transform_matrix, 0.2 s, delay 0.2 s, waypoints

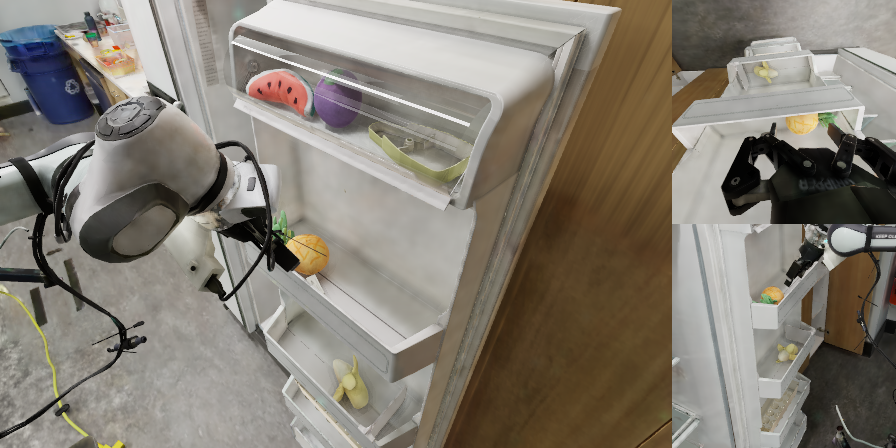R 657 19 444, 43 7 -90, -1 100 8, 88. Camera 438 -421 915, 47 60 -65, 77 -64 -3
matrix: -0.901 -0.007 0.434 0.657 0.028 0.997 0.074 0.019 -0.433 0.079 -0.898 0.444; gripper: 0.088

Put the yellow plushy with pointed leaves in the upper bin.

matrix: -0.887 -0.003 0.462 0.610 0.032 0.997 0.068 -0.005 -0.461 0.075 -0.884 0.396; gripper: 0.072
